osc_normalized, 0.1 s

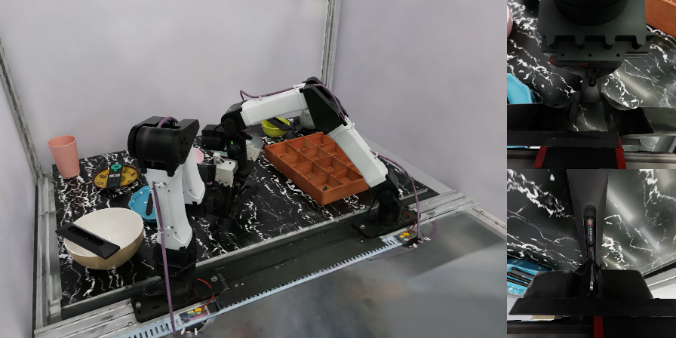R 273 44 35, 6 -10 -99, -77 -64 1, 1. L 245 79 22, 57 -69 -46, -77 -64 1, 43. Camera -633 421 705, 78 -37 -51, -44 -90 0

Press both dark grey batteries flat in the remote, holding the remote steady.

[0.000, 0.000, 0.000, 0.000, 0.000, 0.000, 0.97, 0.000, 0.000, 0.000, 0.000, 0.000, 0.000, 0.28]
